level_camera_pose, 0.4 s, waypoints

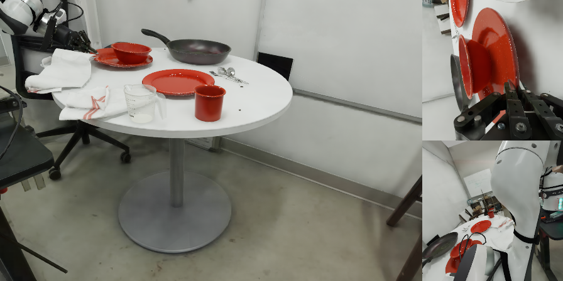R -475 325 1186, 87 49 -1, -49 87 0, 7. Camera 357, 4 52 85, 100 -7 0
R381581546587549499451587500007

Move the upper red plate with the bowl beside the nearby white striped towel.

R381581546587549499451587501024
